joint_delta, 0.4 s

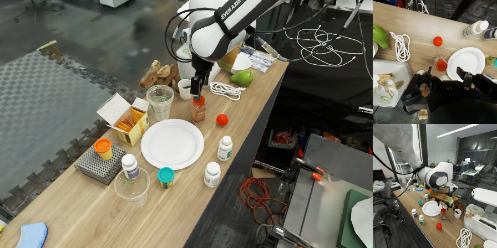R joints -21 29 7 -114 -6 143 -22, 591 -154 146, 0 0 -100, -18 98 0, 75. Camera 295 430 723, 34 -56 -75, -86 -52 0

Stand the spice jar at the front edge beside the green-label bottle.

R505536497517493518506499
